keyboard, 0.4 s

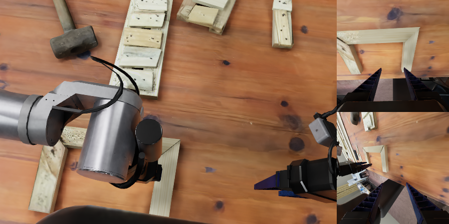R 191 685 82, -59 81 6, 80 59 -11, 68. L -80 753 118, 0 100 -1, 99 0 -16, 68. Camera 863, 0 95 32, 100 0 0

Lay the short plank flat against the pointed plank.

L> a44 r11 w2
